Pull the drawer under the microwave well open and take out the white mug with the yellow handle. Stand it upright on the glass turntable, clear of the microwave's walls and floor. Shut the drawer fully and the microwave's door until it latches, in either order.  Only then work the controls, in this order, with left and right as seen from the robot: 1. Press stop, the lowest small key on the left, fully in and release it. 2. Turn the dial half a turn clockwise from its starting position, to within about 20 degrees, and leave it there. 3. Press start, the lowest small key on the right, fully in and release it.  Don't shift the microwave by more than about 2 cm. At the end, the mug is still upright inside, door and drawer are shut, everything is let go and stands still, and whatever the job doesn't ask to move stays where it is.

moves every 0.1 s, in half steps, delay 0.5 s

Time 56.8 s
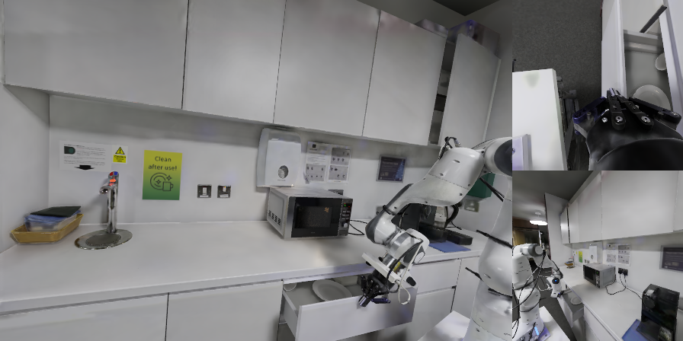C505 R616638437447585502468478592001e678485397

R464510622551498531500
R474510596539500521500
R481510583527502515500
R484508573518504508500
R486502568513504506500
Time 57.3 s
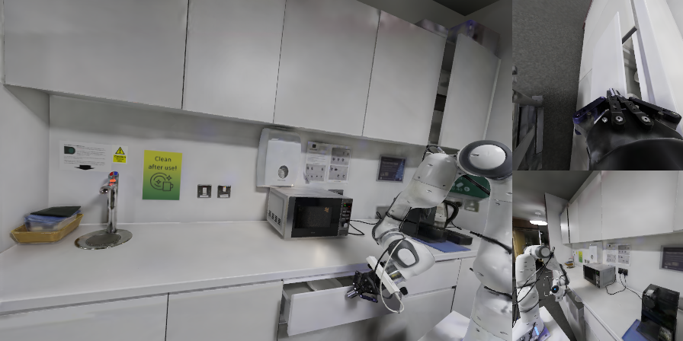C505 R610639451428567519471446579001e676488411

R488500567512504504500
R488498567510504503500
R490498566510504503500
R490498566510504503500
R491500564509502501500
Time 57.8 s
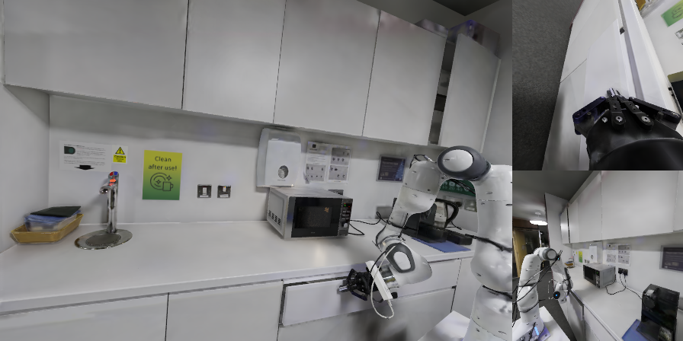C505 R606641461421554527477431569001e674492423

R492500561507502502500
R494500561506502500500
R496502560506502500500
R495502558506502500500
R496502551506504500500
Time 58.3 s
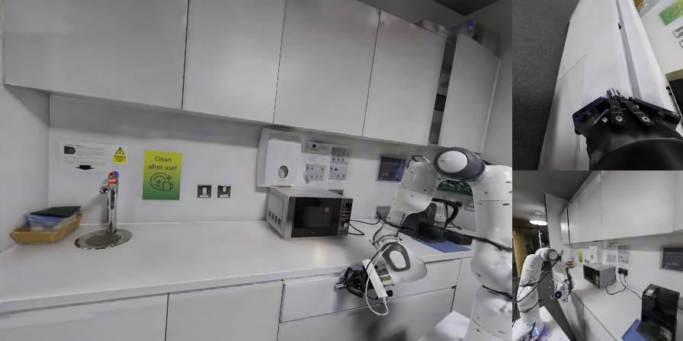C505 R604641466420553529478430568001e673494426

R499502546504504500500
R500500543
R502500542504504500500
R502500542504504500500
R502500542504504500500
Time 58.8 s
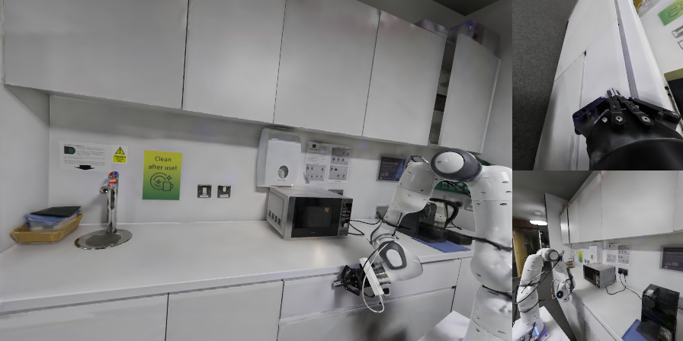C505 R603641469420552529478429567001e673495427

R502500542504504500500
R502500542504504500500
R505498530504504500500
R511498517504504500500
R523492487504504500500
R535486458504504500500
R547462440504506499500
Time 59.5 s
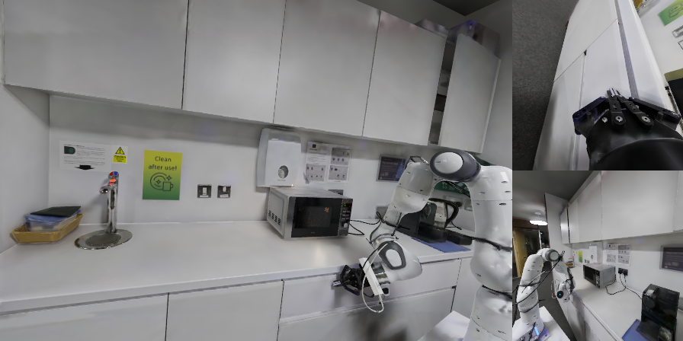C505 R603641470420553529478429567001e673494427

R552434430503506497500
R548388453502508493500
R544354476496510491500
R542334503496512489500
R542324514498510490500
R548338528506512493500
R554358539511514496500
R563392561519516499500
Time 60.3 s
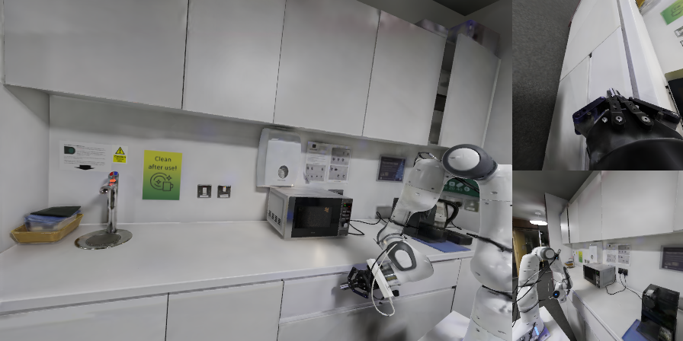C505 R608637462422556529477432570001e677490417

R568420580526516500500
R572444601532516505500
R574460617538516504500
R573466630543516505500
R568464639545516506500
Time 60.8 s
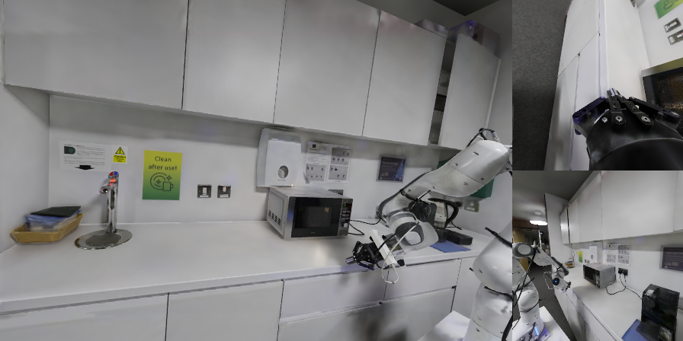C505 R614609469428561535477433570001e689484384

R564466645547516505500
R563470647547516505500
R563472649547518505500
R564474651547518505500
R561478650546518503500
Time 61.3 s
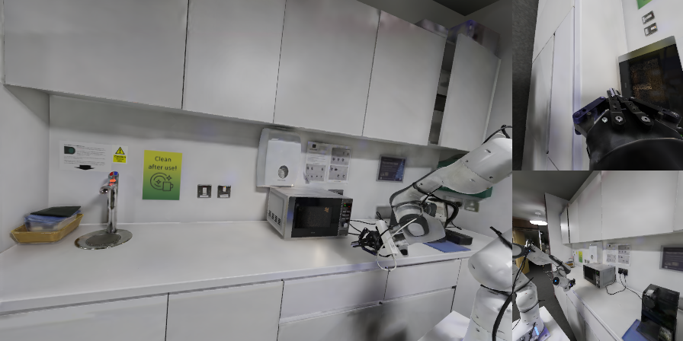C505 R626598487432550553485419557001e691485379

R559480649544518502500
R546488643539516502500
R533496638535516501500
R517504624530514499500
R506510614525514499500
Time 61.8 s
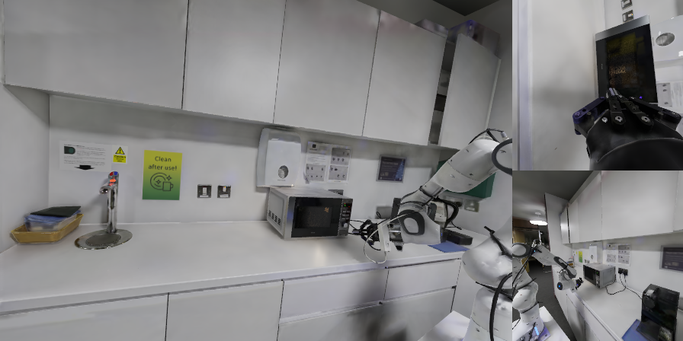C505 R637590511436529571494406533001e689484391

R500512597518512497500
R500510586516510498500
R500508571514510497500
R500506560512508497500
R501506545510508498500
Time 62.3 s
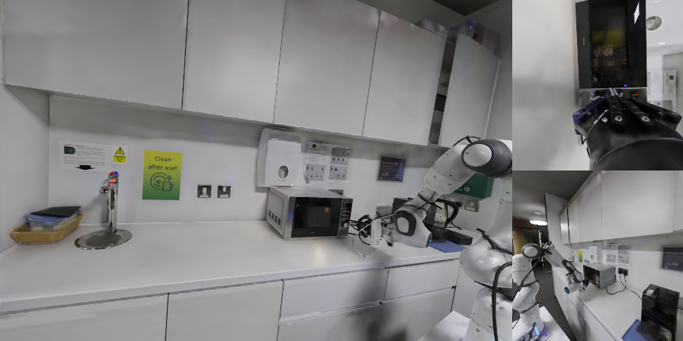C505 R644586533442511581499401513001e689486409

R500506532510506498500
R502504521507504497500
R501504514506504498500
R503502512506504498500
R504502509506504498500
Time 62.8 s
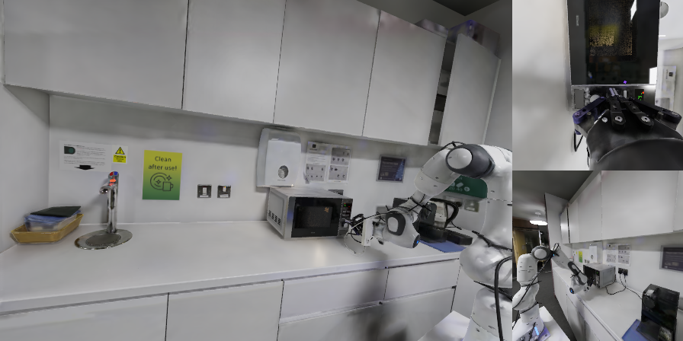C505 R643587545446505584499400506001e689489421

R503502507506504498500
R502502506
R500502504
hold
hold
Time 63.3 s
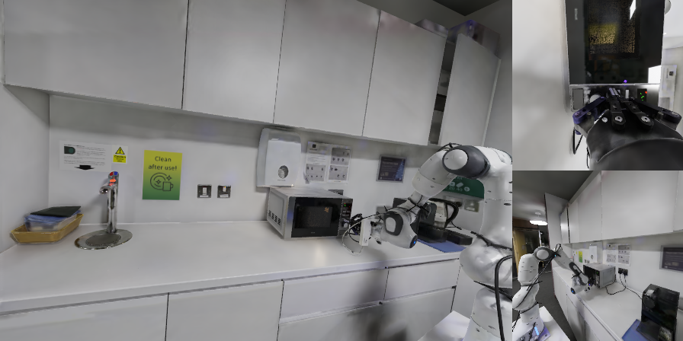C505 R643588548447504585500400505001e689490424

hold
hold
hold
hold
hold
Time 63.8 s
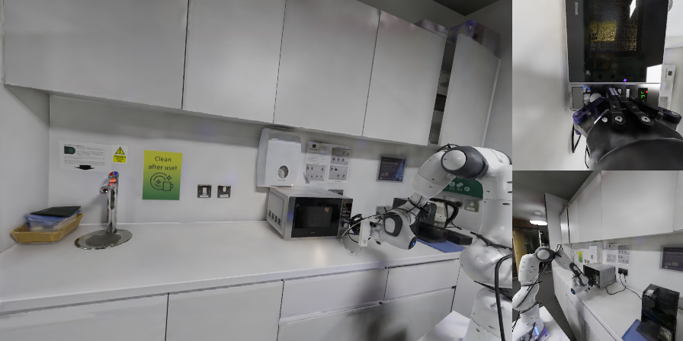C505 R643588549448503585499400502001e689491425

R498500505
R496500510500502500500
R494500513
R491502516
R492506518
R495508519
R495510519
R496510517
R498510516
R497512514
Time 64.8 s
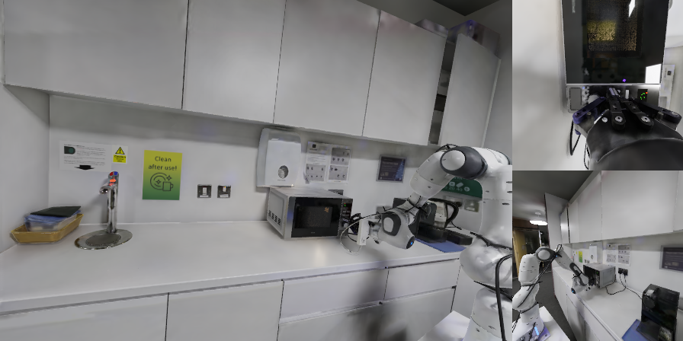C505 R642587550449502586499400502001e688491426

R497512514
R497512514
R496512517
R495512521
R500500500500500500500
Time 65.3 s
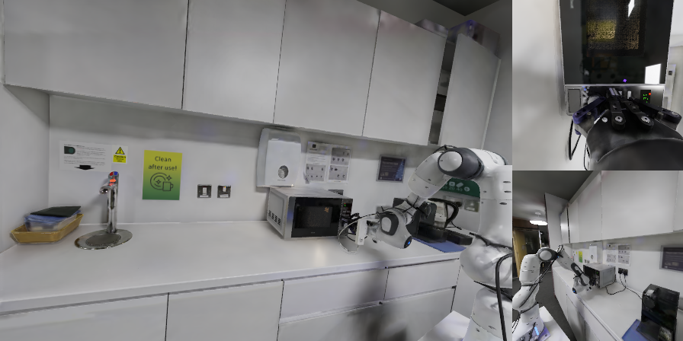C505 R641588553449501586500400501001e688492428

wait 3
R504498490
R510498477
R515498462
R519500450
R526506451497504499514
R532514457497508497505
R536518471494510496518
R534524482494512496509
R533526491493514494529
R533532496491514493520
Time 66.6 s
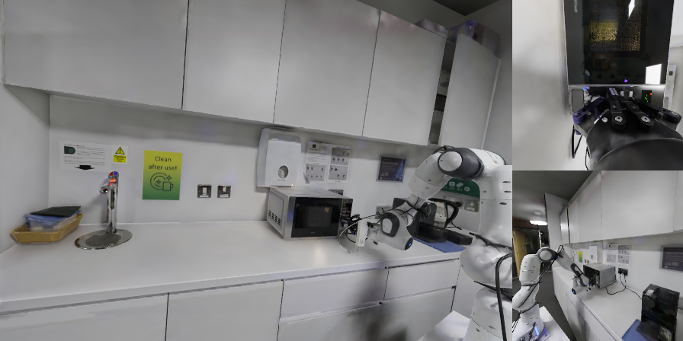C505 R641589550449502586500400502002e688492428

R525532503491512493524
R516530509491508495518
R508522514492506497509
R504516522493504498500
R505510524495504498500
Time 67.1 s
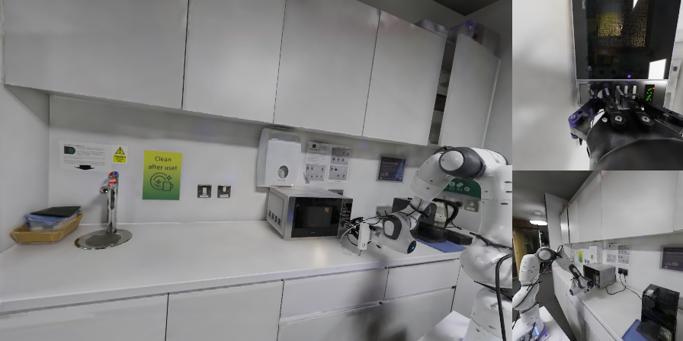C505 R646593548454505589499400504024e688491427

R506508526495504498500
R506508526495504498500
R505510519495504498500e521508515
R507510519e521508515
R509510518
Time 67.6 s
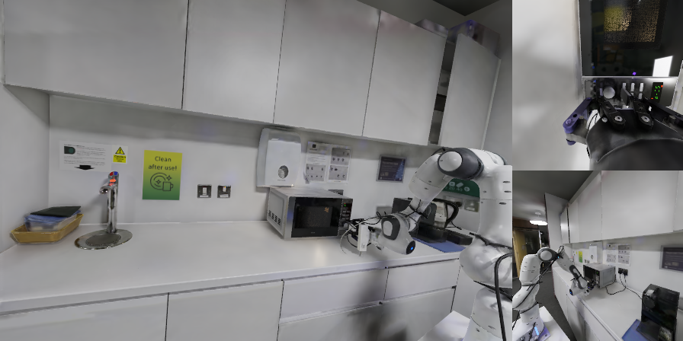C505 R647596549457508590497400507045e689492428

R510510515
R509508512
R507508508
R509506505
R510506504
